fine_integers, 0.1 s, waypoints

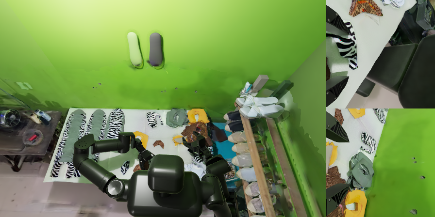R 400 -158 174, 80 45 -39, 49 -87 -1, 83. L 179 87 53, -54 -43 -73, -62 79 -1, 83. Camera -91 15 1328, 52 1 -85, 3 -100 1
39978,-15813,17382,-23237,-5981,-15432,8343,17875,8672,5261,7787,-22775,3245,8262

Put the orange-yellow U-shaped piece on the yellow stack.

40997,-8665,14992,-22952,-7485,-14086,7329,18127,15713,4761,5293,-23398,2153,8088
